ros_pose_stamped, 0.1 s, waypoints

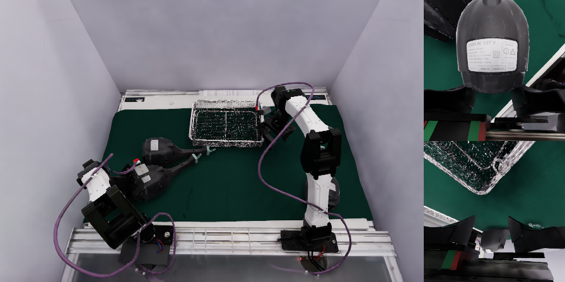R 381 -210 92, -5 15 -99, 64 -75 -15, 85. L 159 373 56, 34 -45 -83, -79 -62 1, 73. Camera -172 13 964, 54 6 -84, 5 -100 -4
right_pose: {position: {x: 0.3809, y: -0.2099, z: 0.0919}, orientation: {x: -0.936, y: -0.342, z: -0.003, w: 0.080}}
right_gripper: {position: 0.0852}
left_pose: {position: {x: 0.1590, y: 0.3731, z: 0.0564}, orientation: {x: 0.860, y: -0.417, z: 0.262, w: 0.134}}
left_gripper: {position: 0.0731}

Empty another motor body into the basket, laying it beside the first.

right_pose: {position: {x: 0.3893, y: -0.2578, z: 0.0943}, orientation: {x: -0.967, y: -0.246, z: -0.045, w: 0.045}}
right_gripper: {position: 0.0861}
left_pose: {position: {x: 0.1448, y: 0.3758, z: 0.0540}, orientation: {x: 0.865, y: -0.428, z: 0.224, w: 0.134}}
left_gripper: {position: 0.0320}
